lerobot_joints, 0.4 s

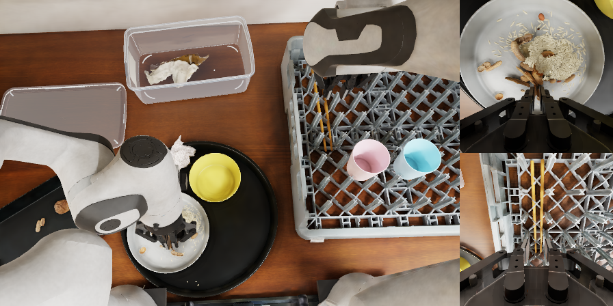R joints 12 2 -10 -142 1 139 -42, 448 -230 153, -9 0 -100, -2 -100 0, 26. L joints -98 -32 105 -175 67 145 -107, 155 153 31, -28 1 -96, -5 -100 0, 8. Camera 24 28 889, 37 -2 -93, -5 -100 0
{"right_j1.pos": 11.9, "right_j2.pos": 1.8, "right_j3.pos": -9.6, "right_j4.pos": -142.3, "right_j5.pos": 0.8, "right_j6.pos": 139.1, "right_j7.pos": -42.4, "right_grip.pos": 30, "left_j1.pos": -98.2, "left_j2.pos": -31.9, "left_j3.pos": 104.6, "left_j4.pos": -175.0, "left_j5.pos": 67.4, "left_j6.pos": 144.6, "left_j7.pos": -106.7, "left_grip.pos": 10}

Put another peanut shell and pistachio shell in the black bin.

{"right_j1.pos": 11.9, "right_j2.pos": 1.8, "right_j3.pos": -9.6, "right_j4.pos": -142.3, "right_j5.pos": 0.8, "right_j6.pos": 139.1, "right_j7.pos": -42.4, "right_grip.pos": 31, "left_j1.pos": -85.1, "left_j2.pos": -39.0, "left_j3.pos": 87.4, "left_j4.pos": -174.2, "left_j5.pos": 56.6, "left_j6.pos": 131.2, "left_j7.pos": -101.1, "left_grip.pos": 0}
